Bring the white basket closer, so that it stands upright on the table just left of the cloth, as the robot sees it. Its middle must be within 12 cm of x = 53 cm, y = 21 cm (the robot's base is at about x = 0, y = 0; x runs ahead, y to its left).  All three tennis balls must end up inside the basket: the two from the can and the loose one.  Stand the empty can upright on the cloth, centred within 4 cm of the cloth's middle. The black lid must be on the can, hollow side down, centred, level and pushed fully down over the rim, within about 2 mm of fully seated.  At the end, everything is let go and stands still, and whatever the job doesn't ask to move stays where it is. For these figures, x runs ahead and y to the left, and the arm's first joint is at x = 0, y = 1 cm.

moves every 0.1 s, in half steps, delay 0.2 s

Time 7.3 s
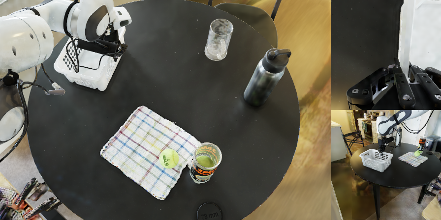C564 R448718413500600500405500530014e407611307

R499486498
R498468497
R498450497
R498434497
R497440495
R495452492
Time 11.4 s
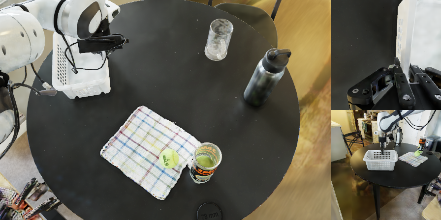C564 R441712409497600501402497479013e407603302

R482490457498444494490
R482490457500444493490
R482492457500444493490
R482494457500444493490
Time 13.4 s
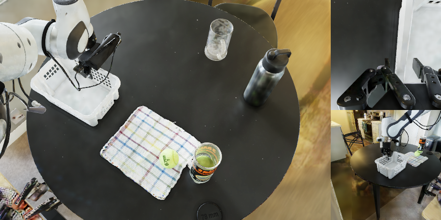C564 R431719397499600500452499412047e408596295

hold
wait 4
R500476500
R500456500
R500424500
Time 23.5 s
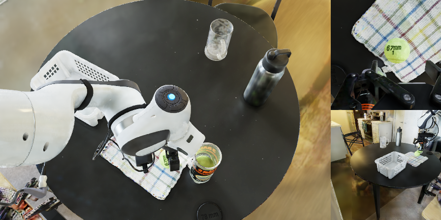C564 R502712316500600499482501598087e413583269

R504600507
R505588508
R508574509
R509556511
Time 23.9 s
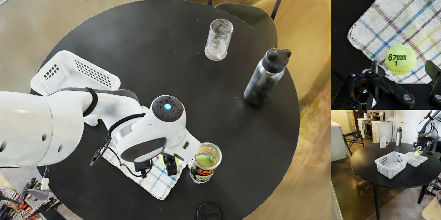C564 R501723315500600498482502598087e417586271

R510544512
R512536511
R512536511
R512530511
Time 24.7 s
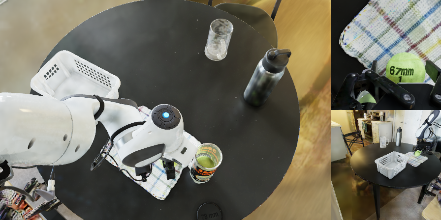C564 R500733314500600498481502598085e421591275

R512510507504500502460
R508506502503498501460
R504506499501498502460
R499506498500500500460
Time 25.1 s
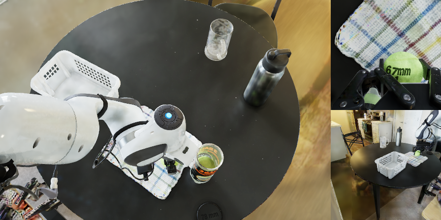C564 R502734316500600500482500598065e422592275

R499506498
R497504499
R497504499
R497504499
R497480499
R497456499
R497418499
R493382500
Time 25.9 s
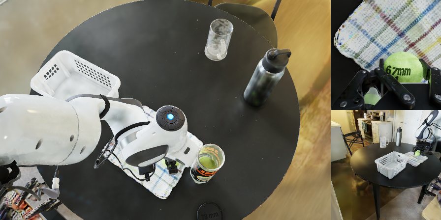C564 R502734316500600500482500598065e423592275

R486352500
R477338498
R472350497
R468370495
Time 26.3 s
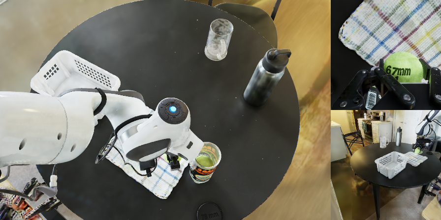C564 R503720318500600502481498598065e418587272

R470410491493502500490
R474444486493502500490
R479468483493502500490
R482480480493502500490
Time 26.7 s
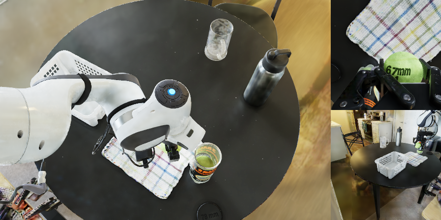C564 R502707320499600503480497598065e412582268

R484482482493502500490
R484482482494502499490
R486480485494504499490
R486482490
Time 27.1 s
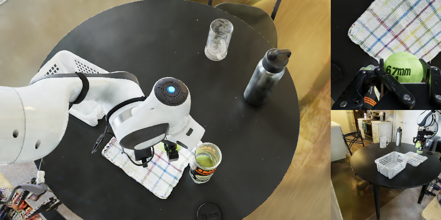C564 R501706319499600501480499598065e411581268

R488486493
R492494495
R496500498
R502504499
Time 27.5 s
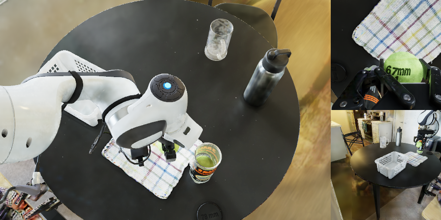C564 R499703318499600500482500598065e409580267

R503504501
R504504502
R505504504
R505504504
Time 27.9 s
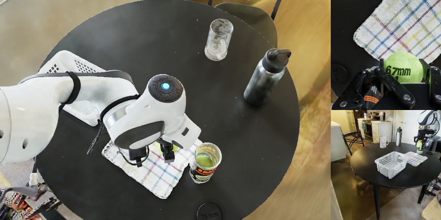C564 R499704317499600499482500598065e408579266

R505504504
R505504504
R505504504
R505504504
R505502504
R505502504
R507500503
R507500503
R505500504
R504500502
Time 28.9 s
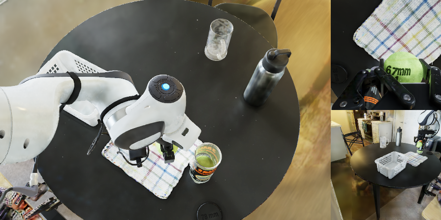C564 R499704317499600499482501598065e409580267

hold
hold
hold
hold
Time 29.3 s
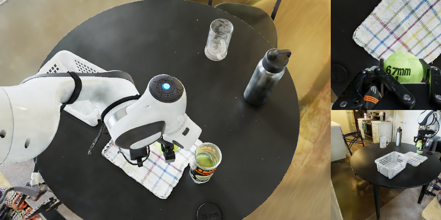C564 R499704318500600499482500598065e409580267

hold
R484498513500504500490
R470496524500508500490
R448494541500516500490
R431490552500520500490
R419488555500524500490
R410486552500524500490
R408482546500526500490
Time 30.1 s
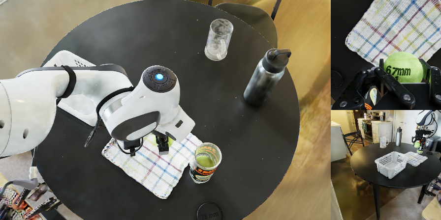C564 R495704325499600500489500599065e407580268

R406482542499526498490
R407482541501526497490
R406482539501526497490
R409482540502526499490
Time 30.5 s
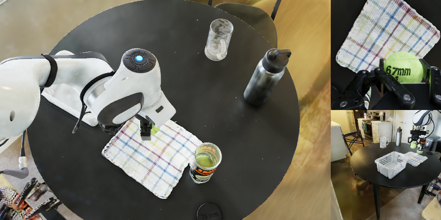C564 R482703336499600500503500600065e403578270

R409484540500526500490
R411484539499526498490
R411484539499526498490
R411484539499526498490
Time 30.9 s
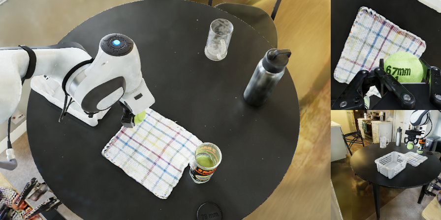C564 R472702345499600500513500599065e399577270

R411484539500526500490
R411484536500526500490
R413484535498526501490
R413484535498526501490
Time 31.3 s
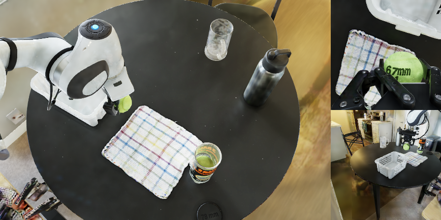C564 R459700355500600501527499596065e396577272

R414484537497528499490
R415488538497528499490
R416490540497526499490
R427512535497524499490
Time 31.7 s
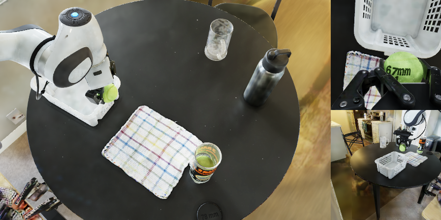C564 R447699364500600501539499592065e393576273

R440532532497522499490
R461562521498516501490
R479586511498510501490
R492600503498506501490
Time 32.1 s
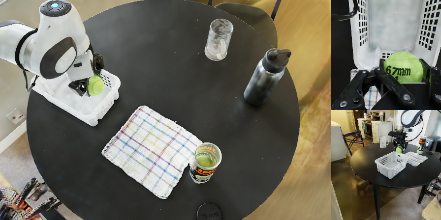C564 R436702370500600501548499587065e392578276

R498606497
R498604494
R497600492
R499592491
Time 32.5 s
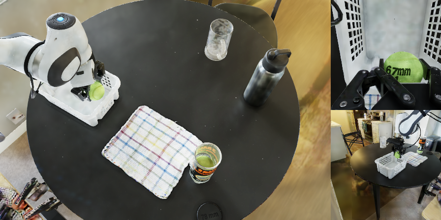C564 R436715371499600501550500587065e395581283

R499584491
R499572491
R502562492
R503538493
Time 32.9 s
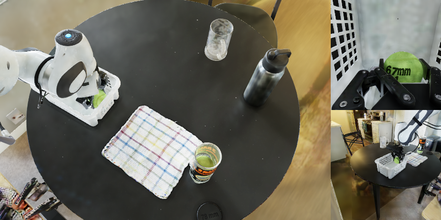C564 R435730371499600500550500587065e399587290

R504520495
R502512496499502498514
R502512496499502498513
R502512496499502498513
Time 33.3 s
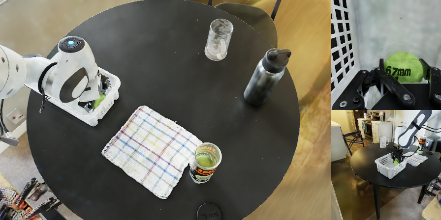C564 R435734370499600501550500587065e400589292

R502512496499502498507
R502506496
hold
R502496499
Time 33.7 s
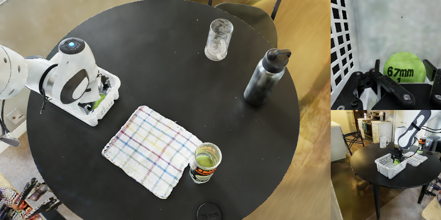C564 R435735370499600500551500586078e400590293

R500494500
R499496498
R499496498
R499496498
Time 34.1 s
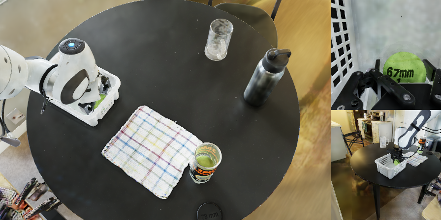C564 R436735370500600500551500586077e400590292

R501472497
R501446497
R499408496
R496376491
R493356490
R491348487
R490348485497500502510
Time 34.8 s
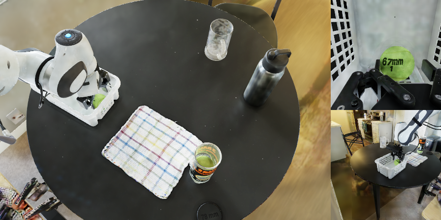C564 R437725372501600501551499586077e397586288

R487352484497500502510
R486356485498500504508
R487360487
R485378488
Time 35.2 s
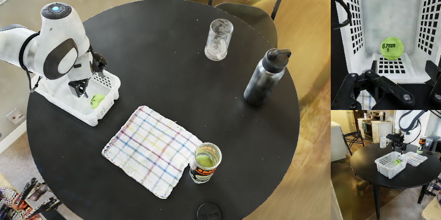C564 R437700371502600501551499586087e391578277

R486396490
R486434493
R486468493499498506500
R487490494497498507500
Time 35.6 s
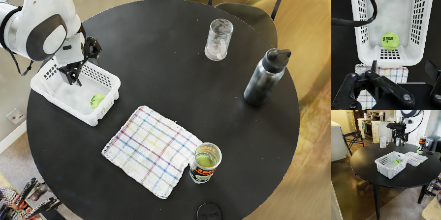C564 R437683371503600501551498586087e387574270

R485502495497498507500
R486502497497498507500
R486502497499498506500
R488500500499498506500
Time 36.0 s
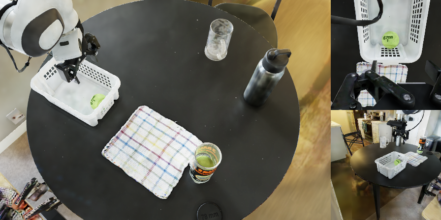C564 R437681370503600500551499586087e387574268

R491500501
R496500501
hold
hold
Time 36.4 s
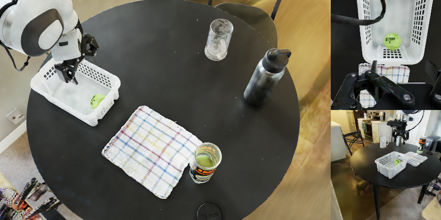C564 R436681370500600500551500586087e387574268

hold
hold
hold
R513504487507506503500
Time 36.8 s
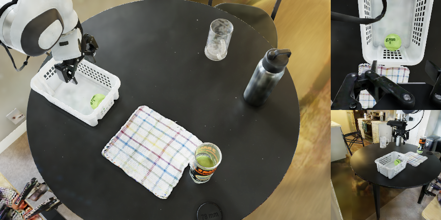C564 R435681370500600500550500586087e387574268

R525506472512512504500
R541510449520518506500
R552514430526522507500
R554514415530526506500
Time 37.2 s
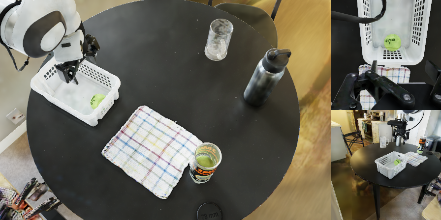C564 R438682369497600503554499584087e387573267

R553512406532526505500
R549512403534528504500
R545512404534528504500
R544512402532528505500
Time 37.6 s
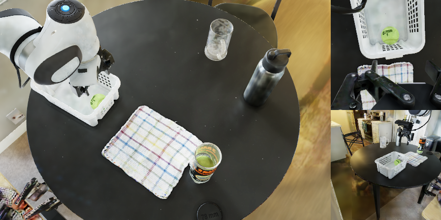C564 R447684360493598516563492577087e387572262

R545512404531528504500
R545512404531528504500
R546512406531528504500
R546514406529530505500
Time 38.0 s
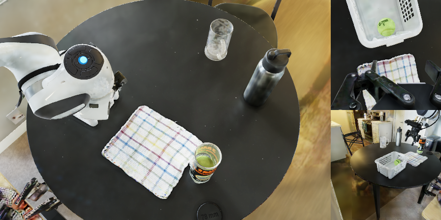C564 R456686348491593535575484564087e385570254

R548514405529530505500
R549514406527530504500
R549514406527530504500
R547516407528530506500
